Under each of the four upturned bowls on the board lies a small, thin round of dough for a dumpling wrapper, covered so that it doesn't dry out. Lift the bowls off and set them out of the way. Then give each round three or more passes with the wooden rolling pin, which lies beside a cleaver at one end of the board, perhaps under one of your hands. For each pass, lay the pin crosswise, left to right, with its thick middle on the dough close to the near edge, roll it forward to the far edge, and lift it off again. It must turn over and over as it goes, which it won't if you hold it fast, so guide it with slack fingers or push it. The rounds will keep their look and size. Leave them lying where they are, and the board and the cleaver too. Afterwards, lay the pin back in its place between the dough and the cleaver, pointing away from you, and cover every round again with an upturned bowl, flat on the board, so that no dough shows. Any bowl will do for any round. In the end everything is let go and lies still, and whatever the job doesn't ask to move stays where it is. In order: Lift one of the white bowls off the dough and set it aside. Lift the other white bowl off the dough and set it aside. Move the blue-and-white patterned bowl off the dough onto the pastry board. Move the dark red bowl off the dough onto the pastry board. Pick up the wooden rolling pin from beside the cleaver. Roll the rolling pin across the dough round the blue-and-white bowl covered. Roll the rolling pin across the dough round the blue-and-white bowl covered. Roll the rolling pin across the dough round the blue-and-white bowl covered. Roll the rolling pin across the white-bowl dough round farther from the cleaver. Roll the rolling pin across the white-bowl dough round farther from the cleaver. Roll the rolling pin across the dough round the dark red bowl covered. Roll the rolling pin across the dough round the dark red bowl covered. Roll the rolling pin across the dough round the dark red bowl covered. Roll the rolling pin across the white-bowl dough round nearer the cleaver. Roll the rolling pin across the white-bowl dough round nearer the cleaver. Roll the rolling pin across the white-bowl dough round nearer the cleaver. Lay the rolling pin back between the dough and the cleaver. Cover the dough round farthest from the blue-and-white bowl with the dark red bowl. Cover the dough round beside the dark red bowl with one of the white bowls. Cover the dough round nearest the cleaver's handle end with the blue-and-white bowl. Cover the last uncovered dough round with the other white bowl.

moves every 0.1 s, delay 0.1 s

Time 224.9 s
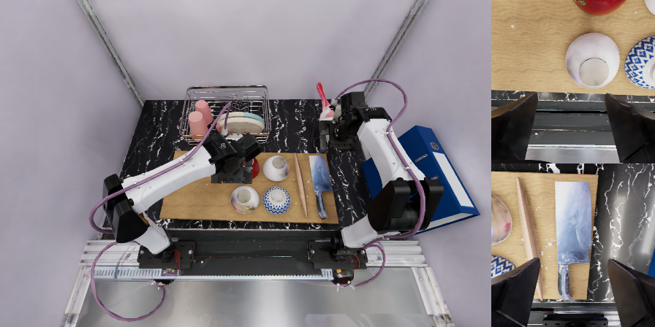C560 R578670362502591542600499497077 L488669333499591541600501500077

hold
hold
hold
hold
hold
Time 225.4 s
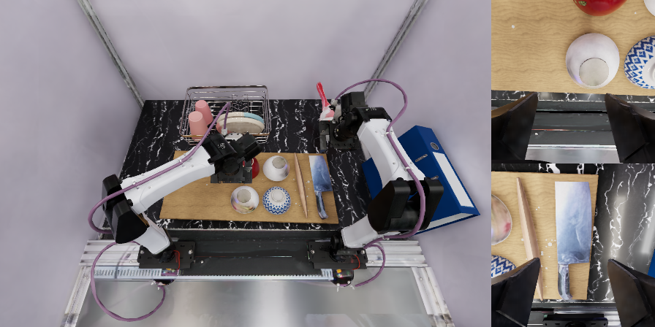C560 R578670362502591542600499497077 L488669333499591541600501500077

hold
hold
hold
hold
hold
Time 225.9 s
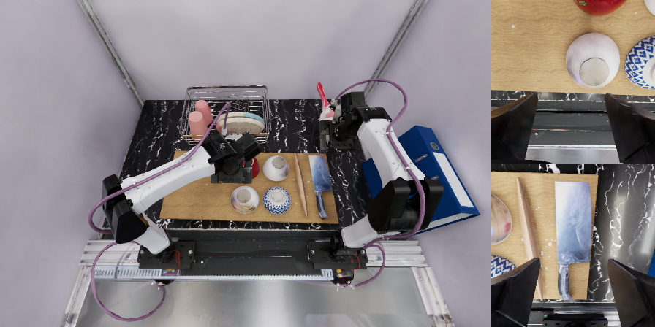C560 R578670362502591542600499497077 L488669333499591541600501500077

hold
hold
hold
hold
hold
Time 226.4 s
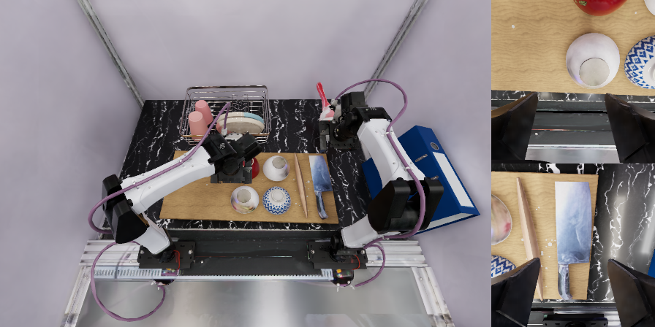C560 R578670362502591542600499497077 L488669333499591541600501500077

done
